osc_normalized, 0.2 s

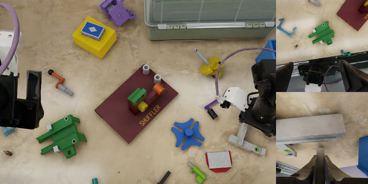R 210 -355 35, -7 -12 -99, 86 -51 0, 16. L 188 248 304, 49 -7 -87, -13 -99 0, 90. Camera 1 1 849, 38 1 -93, 0 -100 -1

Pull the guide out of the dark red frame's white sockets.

[0.000, 0.000, 0.000, 0.000, 0.000, 0.000, 0.97, 0.000, 0.000, 0.000, 0.000, 0.000, 0.000, -1.00]
